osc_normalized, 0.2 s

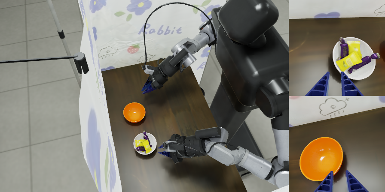R 389 -178 131, 79 15 -60, 0 -97 -23, 20. L 398 158 139, 73 -32 -60, -22 -95 23, 19. Camera 574 544 1282, -13 -51 -85, -97 26 0

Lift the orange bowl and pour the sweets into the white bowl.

done
